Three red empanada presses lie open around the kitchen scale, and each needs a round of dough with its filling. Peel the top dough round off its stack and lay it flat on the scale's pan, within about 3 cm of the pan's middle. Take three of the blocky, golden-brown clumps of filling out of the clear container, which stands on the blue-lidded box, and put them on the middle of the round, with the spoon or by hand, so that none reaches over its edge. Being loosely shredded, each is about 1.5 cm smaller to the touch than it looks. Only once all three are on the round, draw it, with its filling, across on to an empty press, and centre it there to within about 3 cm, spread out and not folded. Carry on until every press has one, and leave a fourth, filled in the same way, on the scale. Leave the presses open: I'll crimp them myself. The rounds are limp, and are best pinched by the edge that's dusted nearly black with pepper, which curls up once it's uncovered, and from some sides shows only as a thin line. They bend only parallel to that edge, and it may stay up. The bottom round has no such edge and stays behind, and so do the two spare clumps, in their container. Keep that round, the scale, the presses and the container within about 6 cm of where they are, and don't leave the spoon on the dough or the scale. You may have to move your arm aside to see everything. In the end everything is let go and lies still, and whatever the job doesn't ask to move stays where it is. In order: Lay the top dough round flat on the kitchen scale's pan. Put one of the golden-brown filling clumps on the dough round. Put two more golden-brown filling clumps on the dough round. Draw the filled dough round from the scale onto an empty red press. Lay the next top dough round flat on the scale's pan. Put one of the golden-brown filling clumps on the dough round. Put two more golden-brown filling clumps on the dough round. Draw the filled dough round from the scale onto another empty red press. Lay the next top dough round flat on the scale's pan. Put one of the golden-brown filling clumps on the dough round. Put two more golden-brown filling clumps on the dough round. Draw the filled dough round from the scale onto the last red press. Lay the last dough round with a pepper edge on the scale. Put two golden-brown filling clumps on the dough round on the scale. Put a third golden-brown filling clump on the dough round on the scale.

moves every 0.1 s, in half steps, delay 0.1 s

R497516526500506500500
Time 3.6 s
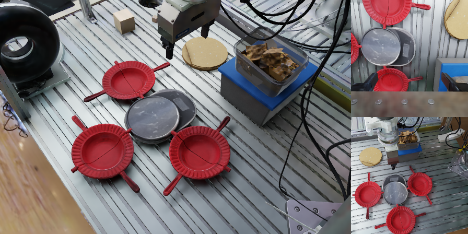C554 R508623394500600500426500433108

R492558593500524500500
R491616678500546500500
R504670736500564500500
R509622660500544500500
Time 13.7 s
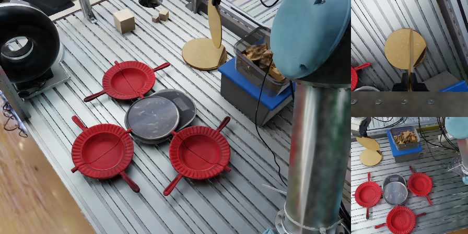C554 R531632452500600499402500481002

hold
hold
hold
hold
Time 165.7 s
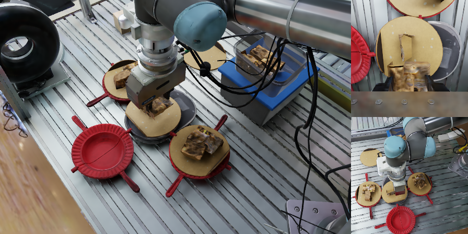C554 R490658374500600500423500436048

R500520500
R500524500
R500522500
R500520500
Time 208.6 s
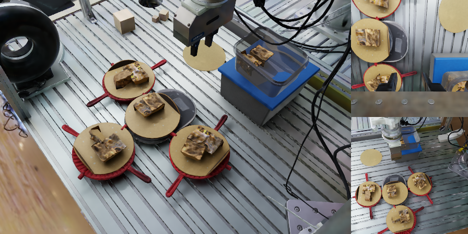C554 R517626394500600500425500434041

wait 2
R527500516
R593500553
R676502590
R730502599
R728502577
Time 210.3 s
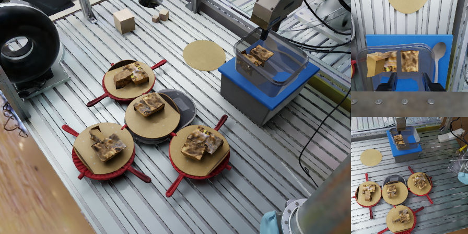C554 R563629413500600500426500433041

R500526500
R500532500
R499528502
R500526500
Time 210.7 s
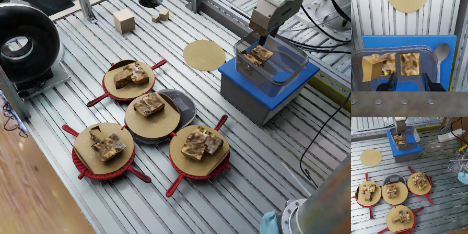C554 R563634413500600500426500433041

R500524500
R500522500
R500518500
R500518500
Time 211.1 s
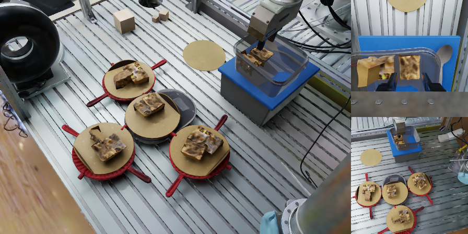C554 R563638413500600500426500433041

R500516500
R500516500
R500514500
R500514500
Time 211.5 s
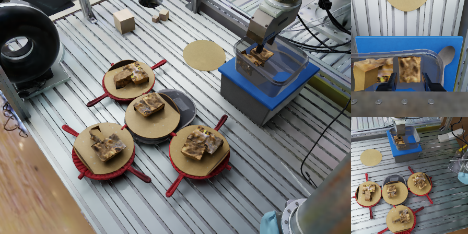C554 R563640413500600500426500433041

R500512500
R500510500
R500510500
R500510500
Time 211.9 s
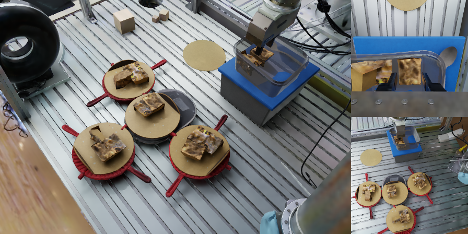C554 R563642413500600500426500433041

R500510500
R500508500
R500508500
R500506500
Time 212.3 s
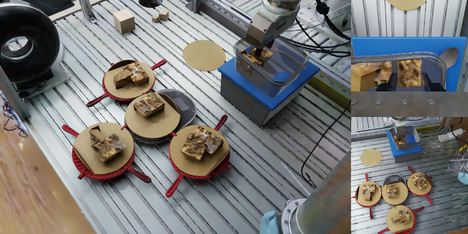C554 R563643413500600500426500433041

R500506500
R501508498
R501508498
R500508500
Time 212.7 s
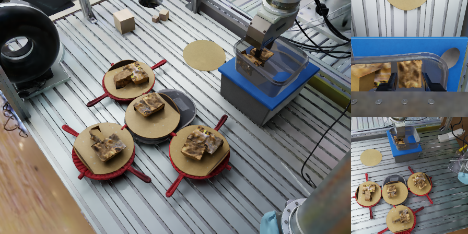C554 R563644413500600500426500433041

R500506500
R500508500
R500506500
hold
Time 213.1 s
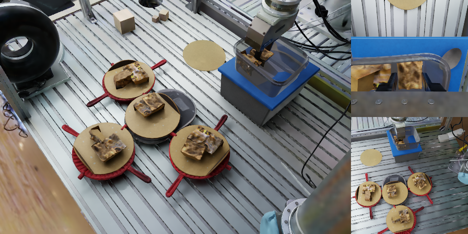C554 R563645413500600500426500433041

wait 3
R500504500
R500506500
R500506500
R500506500
R500504500
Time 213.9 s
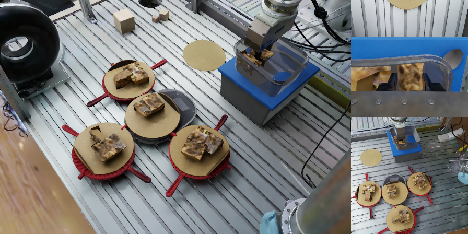C554 R563646413500600500426500433041

R500506500
R500506500
R500506500
R500506500
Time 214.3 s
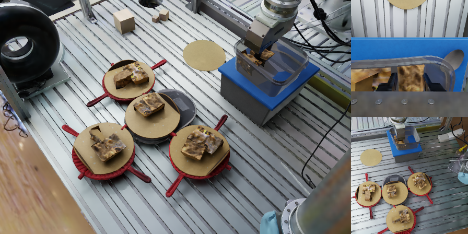C554 R563647413500600500426500433040

R500504500
hold
hold
hold
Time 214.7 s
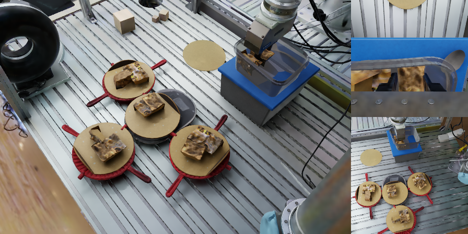C554 R563648413500600500426500433040

hold
R500500500500500500460
R500500500500500500460
R500500500500500500473
R500500500500500500475
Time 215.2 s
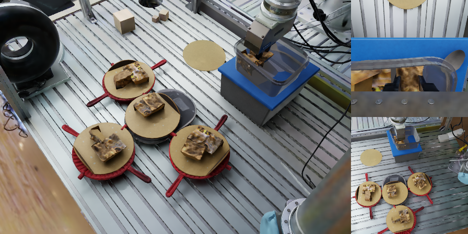C554 R563648413500600500426500433024

R500500500500500500476
R500500500500500500476
hold
R500466500
R500430500
R498394499
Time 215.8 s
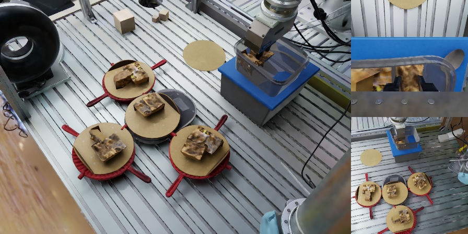C554 R563645413500600500426500433023

R496384499
R473390484
R450402471500502500490
R430414459
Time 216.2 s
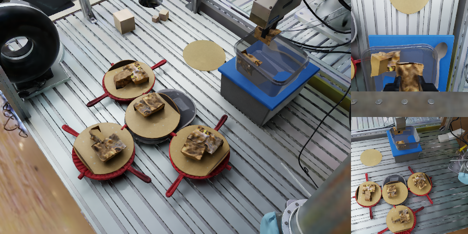C554 R561626412500600500426500433023

R425418458502504501490
R421422455502504501490
R421422455
R450448471
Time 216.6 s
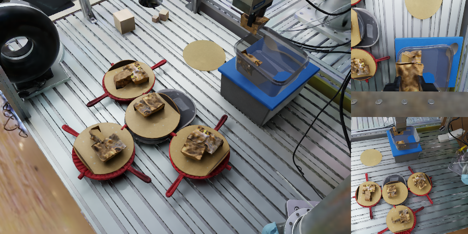C554 R547611404500600500424500435023

R479480488
R500500500
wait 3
R484512499500502500490
R441548494
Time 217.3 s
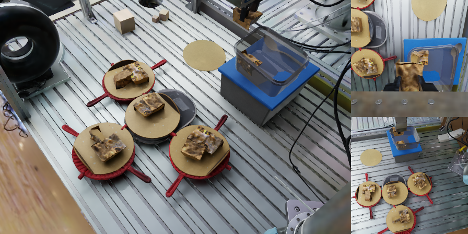C554 R542607401500600500424500435023

R383600479
R335644453
R312668422
R315674391
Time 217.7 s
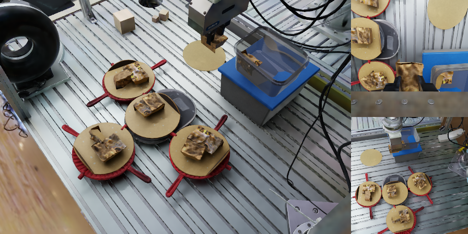C554 R520626396500600500424500436023

R340664376
R378636382
R428588417
R470538460
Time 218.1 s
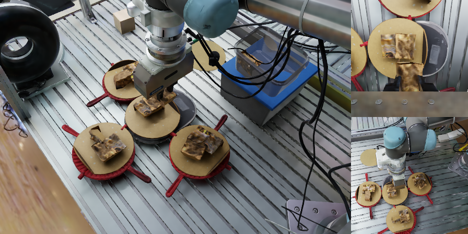C554 R493653375500600500424500435023

R494508490
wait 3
R500508500
R500516500
R500520500
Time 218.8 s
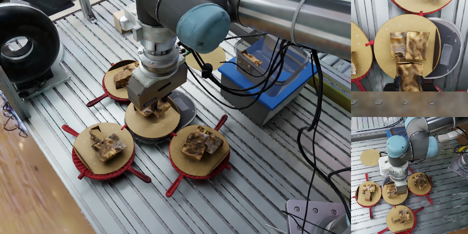C554 R491657372500600500424500436023

R500516500
R498514499
R500514500
R501516498
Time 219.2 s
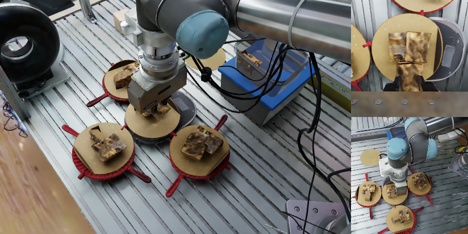C554 R490660372500600500424500436023

R501514498
R500512500
R500510500
R500508500
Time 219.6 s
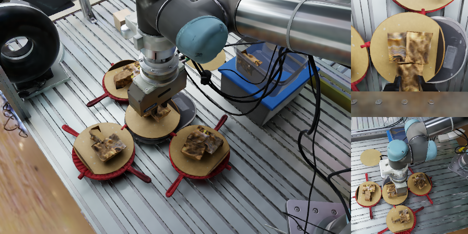C554 R491662372500600500424500435023

R500506500
R500506500
R500508500
R500508500
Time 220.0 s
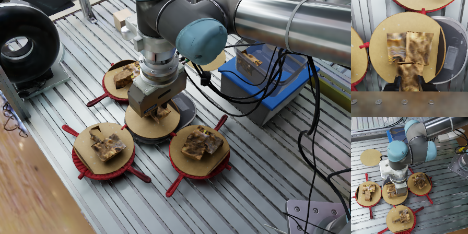C554 R490663372500600500424500435023

R500508500
R500508500
R500508500
R500506500
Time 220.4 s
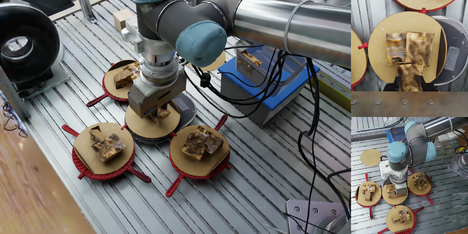C554 R490664372500600500424500435023

R501506498
R501506498
R500506500
R500506500
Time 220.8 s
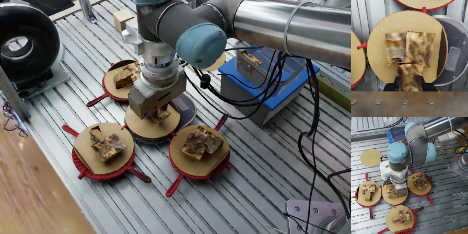C554 R491665372500600500424500435023

R500506500
R500506500
hold
hold
